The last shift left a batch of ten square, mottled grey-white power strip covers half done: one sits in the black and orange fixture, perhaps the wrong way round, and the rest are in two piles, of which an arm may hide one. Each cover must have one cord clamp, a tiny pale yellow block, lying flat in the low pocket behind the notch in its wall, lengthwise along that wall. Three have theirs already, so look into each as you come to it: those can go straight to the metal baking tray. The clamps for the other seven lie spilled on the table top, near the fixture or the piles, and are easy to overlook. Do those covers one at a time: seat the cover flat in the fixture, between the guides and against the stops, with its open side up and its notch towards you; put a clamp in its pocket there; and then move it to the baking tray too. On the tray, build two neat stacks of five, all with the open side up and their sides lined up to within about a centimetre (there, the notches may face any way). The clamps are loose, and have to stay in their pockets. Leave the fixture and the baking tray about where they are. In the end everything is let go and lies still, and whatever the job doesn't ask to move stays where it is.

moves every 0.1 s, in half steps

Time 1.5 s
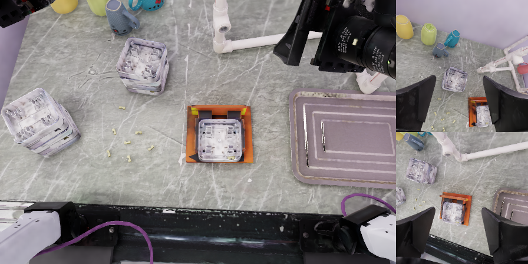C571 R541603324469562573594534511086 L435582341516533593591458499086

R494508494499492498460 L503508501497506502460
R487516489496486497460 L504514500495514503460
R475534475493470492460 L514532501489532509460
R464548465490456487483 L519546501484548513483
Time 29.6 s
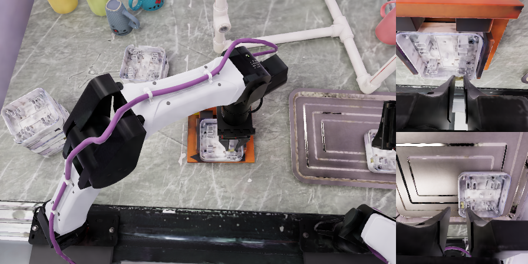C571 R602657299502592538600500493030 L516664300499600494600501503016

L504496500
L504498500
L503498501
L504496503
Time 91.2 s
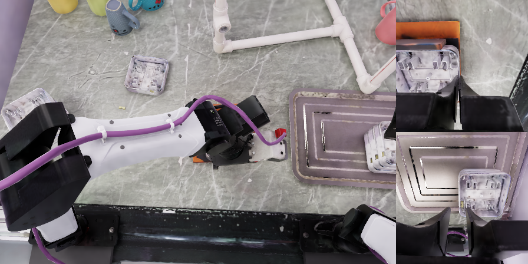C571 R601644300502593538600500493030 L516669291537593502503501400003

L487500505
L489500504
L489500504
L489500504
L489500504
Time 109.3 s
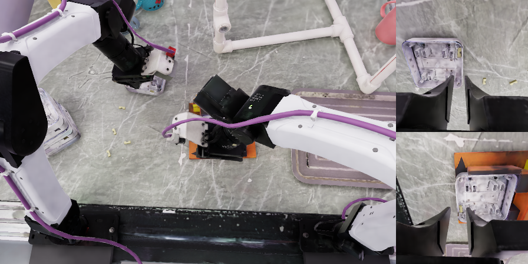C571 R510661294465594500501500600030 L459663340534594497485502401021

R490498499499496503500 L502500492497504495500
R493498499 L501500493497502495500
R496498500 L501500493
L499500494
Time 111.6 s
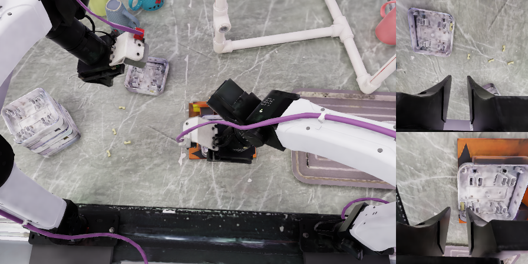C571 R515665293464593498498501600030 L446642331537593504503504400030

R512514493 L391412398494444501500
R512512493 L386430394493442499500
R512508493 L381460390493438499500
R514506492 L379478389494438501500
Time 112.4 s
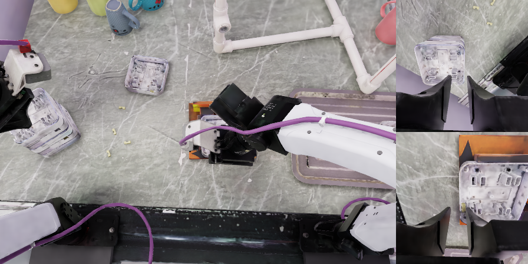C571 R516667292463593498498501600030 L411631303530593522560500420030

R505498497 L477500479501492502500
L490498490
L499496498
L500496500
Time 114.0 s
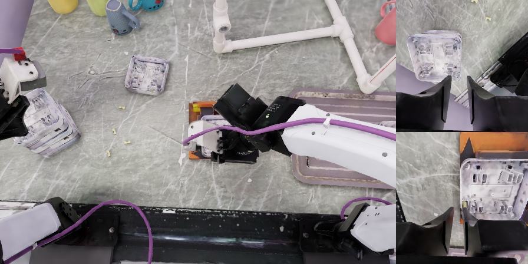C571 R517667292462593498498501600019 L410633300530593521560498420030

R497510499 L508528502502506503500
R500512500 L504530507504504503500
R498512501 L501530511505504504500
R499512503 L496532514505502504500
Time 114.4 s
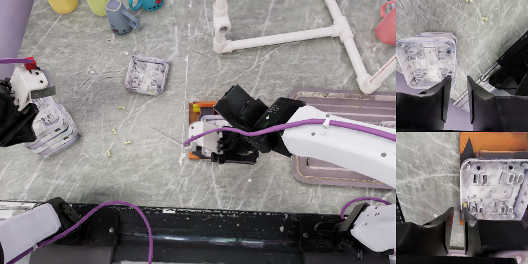C571 R517667292462592499498501600019 L412638298531593519559497419030

R498512505 L496534514505502504500
R500512504 L493532516507502505500
R500512504 L493532516507502505500
R500512504 L493528516507502505500
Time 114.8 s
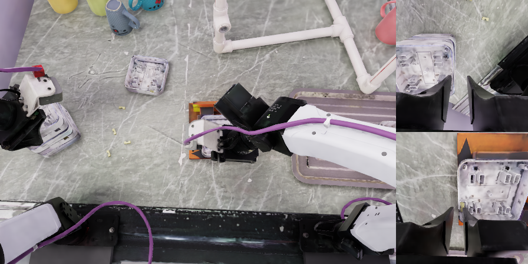C571 R517667293461592499498500600019 L412643298531593518558496419030

R500512504 L491526517507502505500
R497506502 L491520517506500506500
R493500499498498497500 L493514516505500504500
R488494500 L492508514505500504500
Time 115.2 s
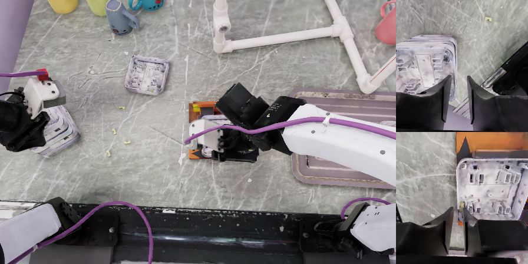C571 R517668293461592499498500600019 L412646299531593519558498419030

R486488499 L492504511
R485486502 L494504510
R482484501 L495504507
R484488500 L495504507
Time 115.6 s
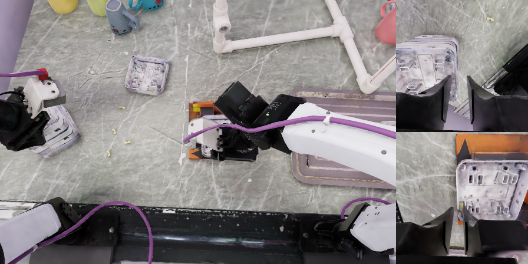C571 R516667293461592499497500600019 L412646299530593520558499419030

R487492501 L497504506
R489494501 L496502505
R489494501 L497502502
R489494501
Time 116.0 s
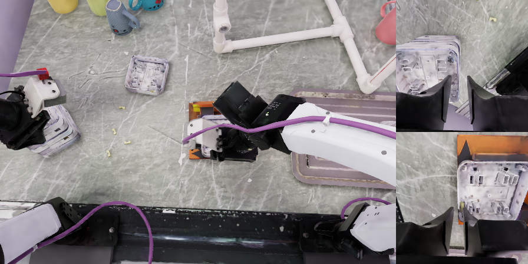C571 R516666293461592499497500600019 L411646300530593521558500418030

R489494501
R489496501
R496498500
hold
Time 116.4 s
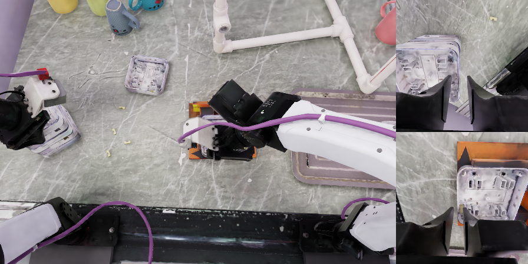C571 R514666293462592498496501600019 L411646300529593521558500418030

hold
hold
hold
hold
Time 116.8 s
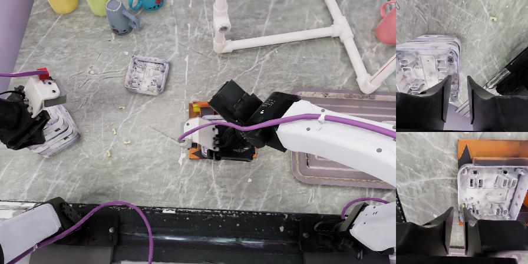C571 R515666293462593498497502600019 L411647300529593521558500418030

hold
hold
hold
hold
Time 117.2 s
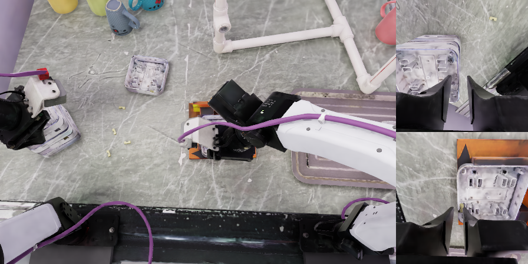C571 R515666293463593498497501600019 L411647300529593521558500418030

L502500499500500500471
L502500499500500500471
L502500499500500500482
hold
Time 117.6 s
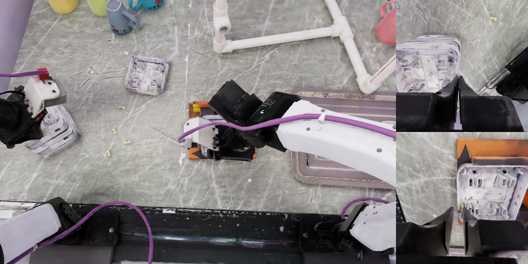C571 R515666293463593498497501600019 L411647300529593521558500418003

L502498499
L502496499
L502488499
L500480500
L501464502
L501450502500496500498
L501444511503482501498
L503446517503468501498
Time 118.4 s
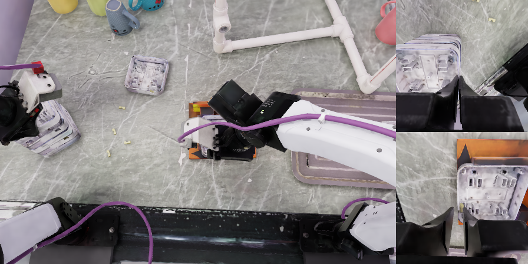C571 R515666293463593498497501600019 L411642301529593522561500420003

L506460524502446499498
L509466532503426501498
L507472542505408502498
L504474553509396504498
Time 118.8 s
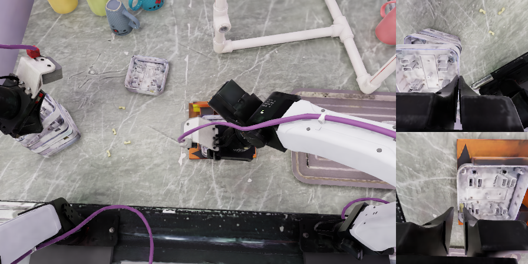C571 R515666293463593498497501600019 L414640303522594525581496442003

R500500500 L500478557512388505498
R502500499 L498482558511382503498
R506502499 L495486558511386503498
R511504499 L494488556512390505498
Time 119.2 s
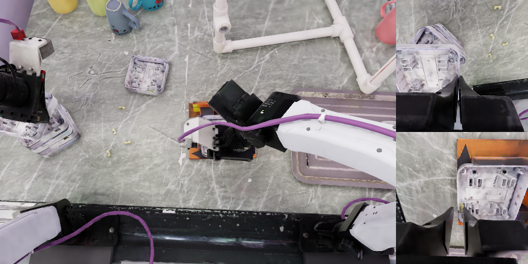C571 R515666293463593498497501600019 L416639309506595531599498487003

R514506497 L492496551512408505498
R515510494 L489502545512424505498
R517512493 L485506538512448505498
R518516492 L484512532512466505498
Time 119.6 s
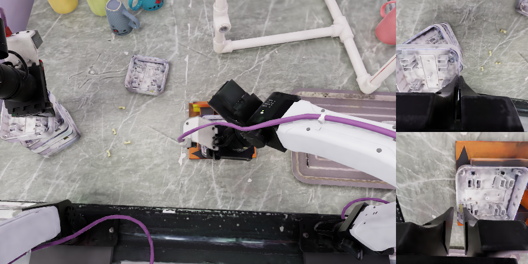C571 R514666294462592499497500600019 L416641312495595531598499520003

R520518491 L487516526510480506498
R520518491 L487518526511488508498
R518518492 L489514525511494508498
R517518490 L487512526513496507498
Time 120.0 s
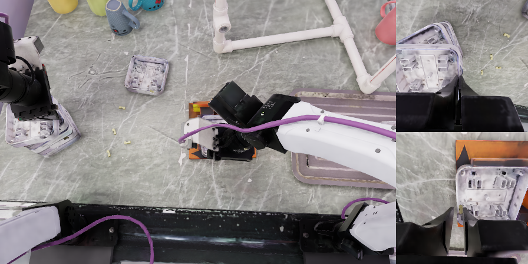C571 R515666294461592499497500600019 L416645312493595531597499525003

R517516490 L487506526513496507498
R519516489 L488500527513496507498
R520516491 L489496525511496508498
R521516488 L487494526511496508498
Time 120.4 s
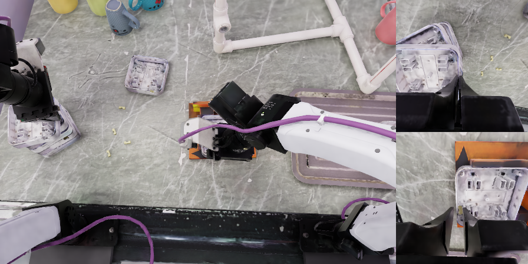C571 R514667294461592499497500600019 L416646312493595531597499525003

R521516488 L487494526511498508498
R517512490 L487494526510498506498
R510504497 L487494526510498506498
R509504495 L488494523510498506498
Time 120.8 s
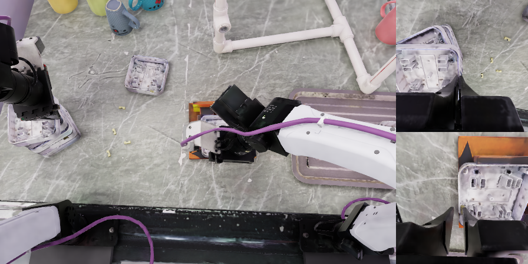C571 R516668293462592499497500600019 L416646313492594533597499526003

R509504495 L491494517509498504498
R508502493 L493496508505498504498
R508502493 L498498501
R509502495 L500498496
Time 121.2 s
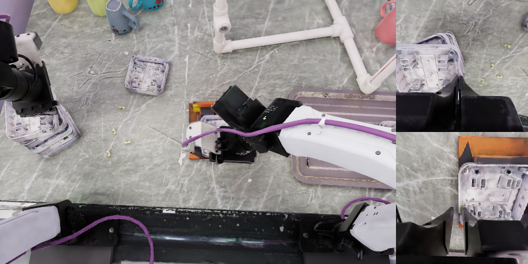C571 R516668293461592499496500600019 L414646316489593536596501526003

R509502495 L502498495
R506502494 L503498494
R506502494 L503498494
R506502494 L503498494
R506502494 L502498495
R506502494 L502498495
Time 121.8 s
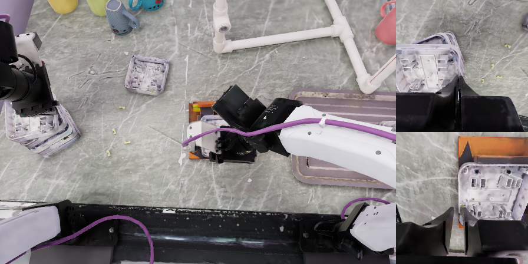C571 R516668293461592499496500600019 L414646316489593535596501527003

R507502496 L503498496
R505502497 L503498496
R503502498
R503502498
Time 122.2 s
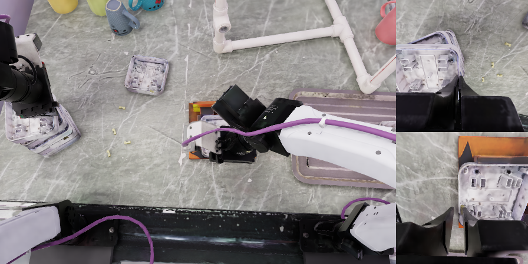C571 R516668293461592499496500600019 L415646315489593535596501527003

R503502498
R503502498
R503502498
R503502498
R503502498
R503502498
R503502498
R503498498 L499500503502502499540
R502496499 L499500503502502499540
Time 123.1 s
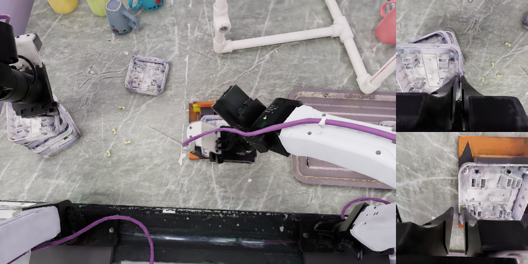C571 R516668293461592499496500600019 L415646315489593535596501527025

R503492501 L501494502502502499537
R501488502 L501490502502502499506
R502484499 L501478502
R500482500 L501464502
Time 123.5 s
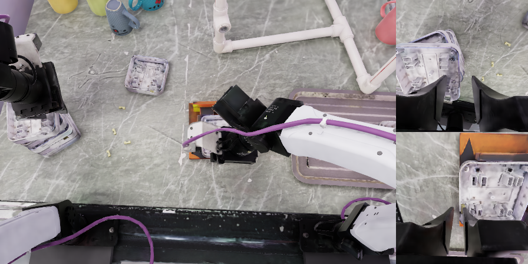C571 R517668292462593498496500600019 L415645315489593535596501527046

R500484496 L498446501
R496484493 L496434500
R488488500503500505500 L495440491499514498500
R488492502504500507500 L497450483496528497500
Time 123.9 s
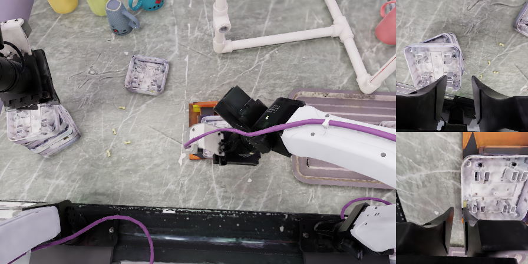C571 R518668291464593497497502600019 L414636316490592538597501524046

R488496502504500507500 L493470472495550498500
R489498504504500507500 L490482466494568501500
R489500504501500506500 L488494463496586500500
R489502504501500506500 L491498464498600501500
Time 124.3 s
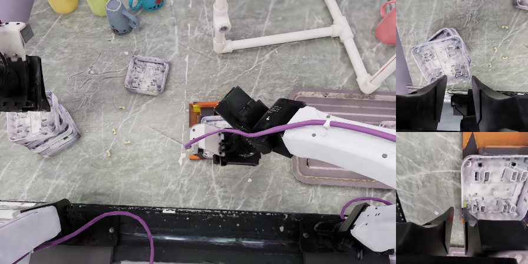C571 R518668291464593498497501600019 L412634311499593536600502498046

R487502505501500506500 L492502465499608498500
R487504505501500506500 L496506463499612498500
R486504503501500506500 L498506464499614498500
R488504502 L498508464500616496500
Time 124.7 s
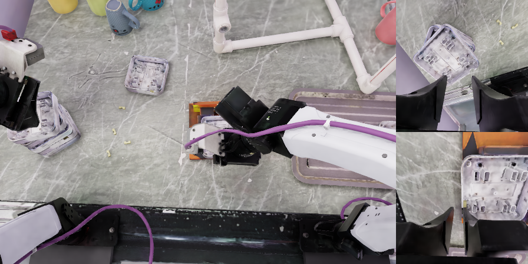C571 R518668291464593498497501600019 L409634306514594532588503452046

R489504501 L499508466499616494500
R489504501 L498510464499614494500
R489504501 L504512466498606492500
R489504501 L507512467500596491500
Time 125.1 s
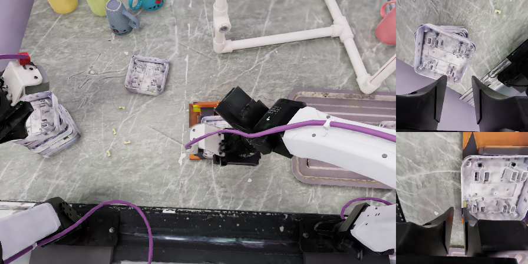C571 R518668291464593498497501600019 L406636301525595520554503416046

R489502501 L509514475499576489500
R489502501 L509518479499558489500
R492500502 L513524486499536489500
R492500502 L514530488498522488500
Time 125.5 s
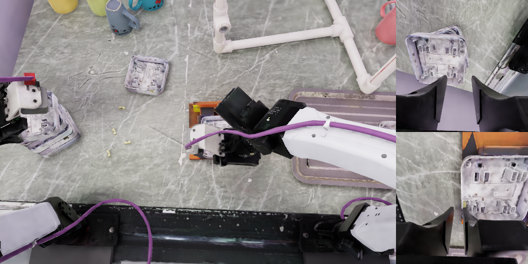C571 R518668291463593498497501600019 L406638299529595513530504405046

R492500502 L516540487495510487500
R492500502 L511542491496506489500
R492500502 L510540497497502490500
R492500502 L508538498497502490500
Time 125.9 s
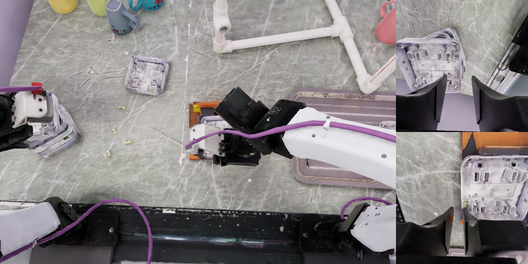C571 R518668291463593498497501600019 L406643297531594511527502404046

R491500500 L508532498497500490500
R491500500 L508526498497500490500
R492500502 L510520497497500490500
R492500502 L509516495497500490500
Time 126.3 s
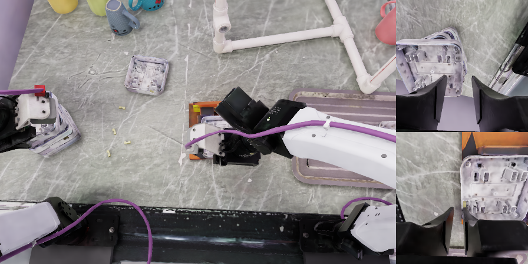C571 R518668291463593498497501600019 L406645298530595512527503404046

R492500502 L510514494496500489500
R494500501 L511512491496500489500
R494500501 L511512491496500489500
R494500501 L511512491496500489500
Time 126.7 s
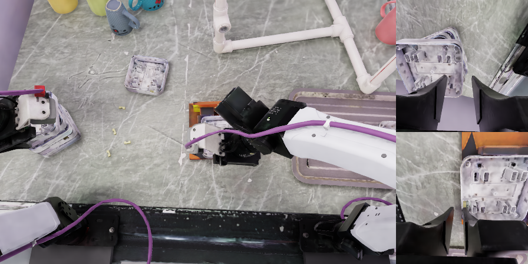C571 R518668291463593498497501600019 L406646298531594512527503404046

R494500501 L512510493496500489500
R494500501 L511506496498500492500
R494500501 L509502495
R494500501 L506500494
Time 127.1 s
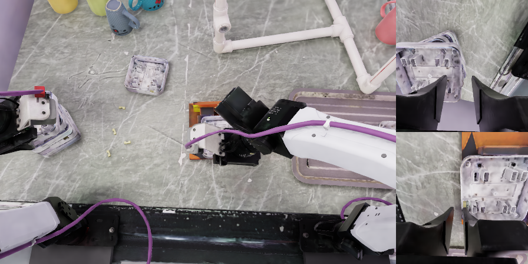C571 R518668291463593498497501600019 L407647298534593511527501404046

R494500501 L504498495
R494500501 L503498496
R494500501 L503498496
R494500501 L501498497
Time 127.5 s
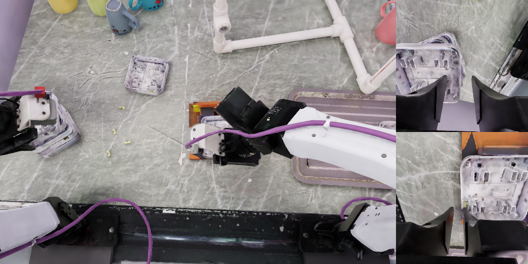C571 R518668291463593498497501600019 L407647297535593511527501404046

R494500501
R494500501
R494500501
R494500501
R492498502
R491496500
R491496500
